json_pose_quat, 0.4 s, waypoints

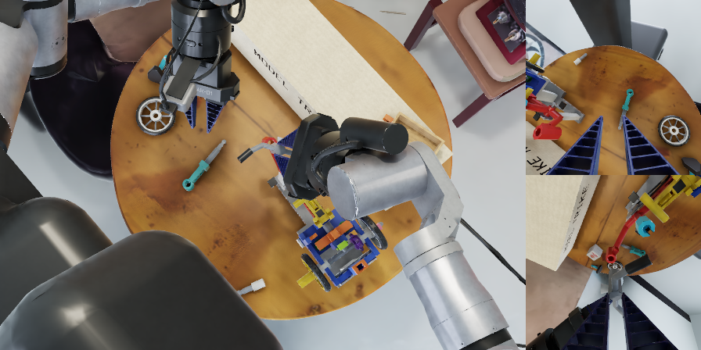R 325 98 286, -6 45 -89, -84 -51 -20, 17. L 266 228 215, -51 -43 -74, -47 87 -18, 27. Camera 166 -33 1312, 11 12 -99, 74 -67 0
{"right": {"position": [0.325, 0.098, 0.286], "rotation": [0.190, -0.858, 0.458, 0.134], "gripper": 0.017}, "left": {"position": [0.266, 0.228, 0.215], "rotation": [0.316, 0.199, -0.912, 0.166], "gripper": 0.027}}

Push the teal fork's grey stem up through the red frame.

{"right": {"position": [0.332, 0.103, 0.276], "rotation": [0.195, -0.837, 0.487, 0.155], "gripper": 0.000}, "left": {"position": [0.254, 0.225, 0.161], "rotation": [0.277, 0.148, -0.943, 0.107], "gripper": 0.026}}
